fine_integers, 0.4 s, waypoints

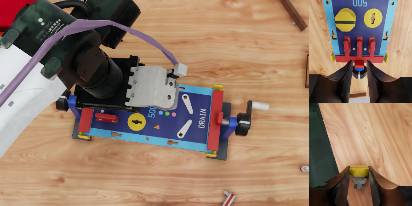R 82 29 25, 31 84 -44, 94 -33 3, 32. L 302 87 182, -4 -25 -97, -99 14 1, 24. Camera 148 -1 755, 24 0 -97, 0 -100 0
8170,2867,2500,-18342,-13205,-11653,3237,30230,8733,18169,19277,-22108,2380,2406

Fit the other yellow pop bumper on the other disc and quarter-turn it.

8917,2844,8705,-18308,-13154,-12057,0,28834,8056,20940,19513,-18943,2980,4892
